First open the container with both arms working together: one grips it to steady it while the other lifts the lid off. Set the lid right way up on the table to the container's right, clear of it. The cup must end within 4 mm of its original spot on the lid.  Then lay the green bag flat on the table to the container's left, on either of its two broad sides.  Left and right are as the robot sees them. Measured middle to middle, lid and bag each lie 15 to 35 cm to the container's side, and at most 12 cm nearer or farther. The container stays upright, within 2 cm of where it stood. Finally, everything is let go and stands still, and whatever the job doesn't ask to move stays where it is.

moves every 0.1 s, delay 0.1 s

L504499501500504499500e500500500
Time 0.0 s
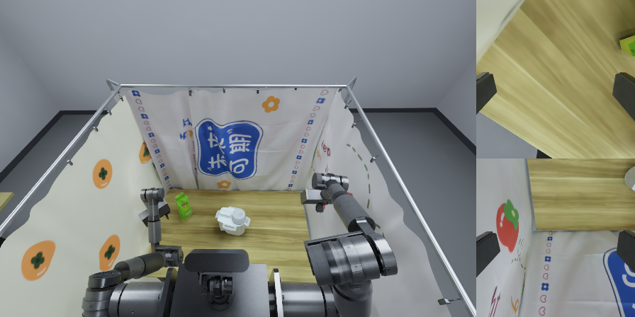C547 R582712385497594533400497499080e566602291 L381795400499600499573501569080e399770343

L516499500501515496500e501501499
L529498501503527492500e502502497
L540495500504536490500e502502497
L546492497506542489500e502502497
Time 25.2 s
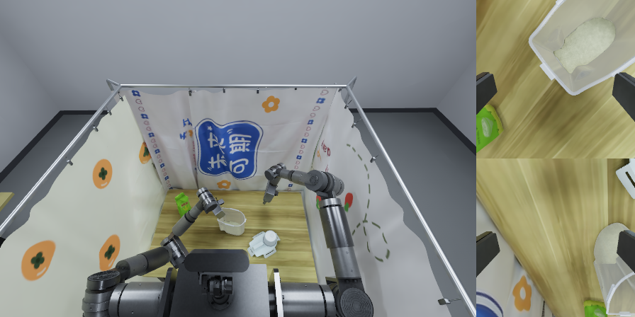C547 R538780434482598505472500404080e586661373 L456778419508598520560511421080e409754358

L391473543490488508500e466464532
L405469529490490504500e468464527
L423471517491492501500e473468521
L445475509493494499500e480474515
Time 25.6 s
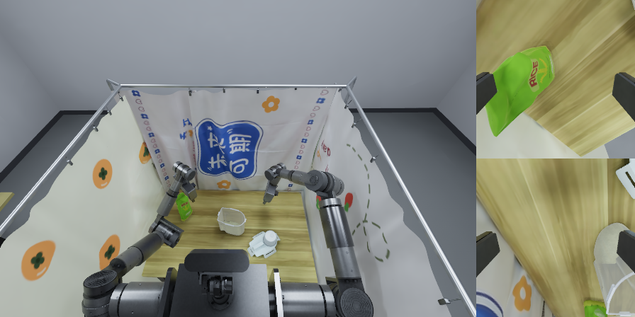C547 R538780434482598505472500404080e586661373 L415768431498600504570504428080e397742369

L469484505496496498500e488484509
L488493502e496494503
L497498501
hold
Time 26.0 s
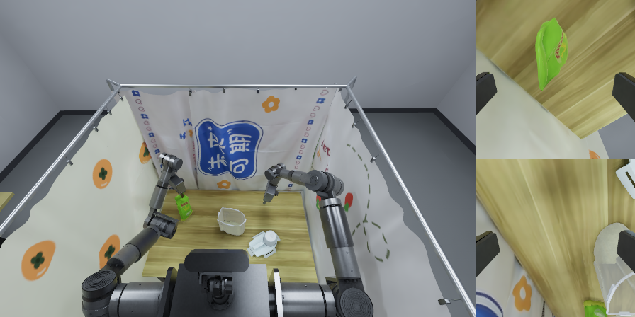C547 R538780434482598505472500404080e586661373 L407764432500600500572500431080e393736372

hold
hold
L499505502500500500478
L498510504500500500478
L497513504500499500493
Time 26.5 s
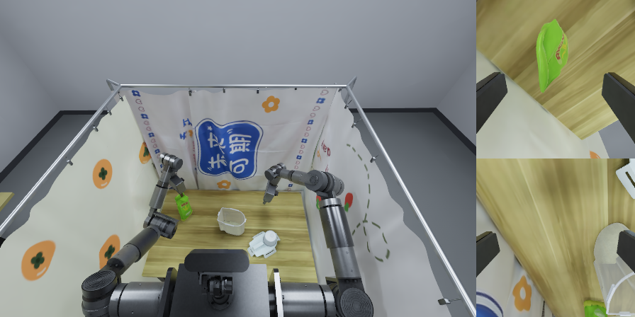C547 R538780434482598505472500404080e586661373 L407765434500600501572500431061e392737372

L497514504
L497511503e487502499
L498511501500500500484e486503499
L496513501500500501484
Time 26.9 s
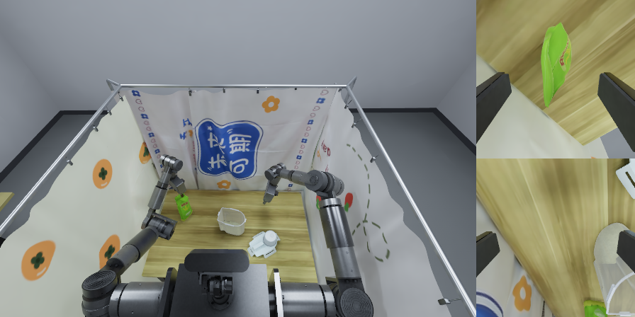C547 R538780434482598505472500404080e586661373 L406770435501600501573500431049e390738371

L498515500500499501494
L499514500
L499512500
L500510499499500500486e492503498
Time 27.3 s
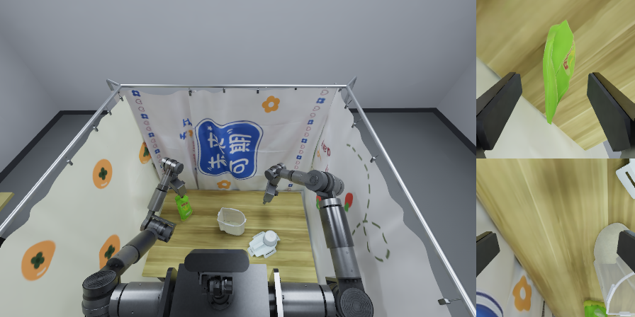C547 R538780434482598505472500404080e586661373 L406775436500600501573501432045e388741370

L500510499499500500486e491503498
L497510500500500500495
L499510500
L499509500
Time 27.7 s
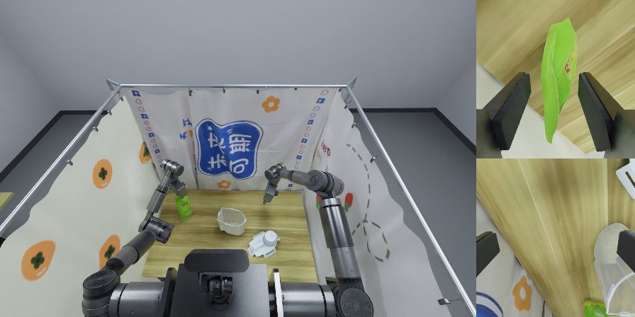C547 R538780434482598505472500404080e586661373 L406780436501600501573500432032e386742369

L500507499
L500506499
L500506500
L500504500
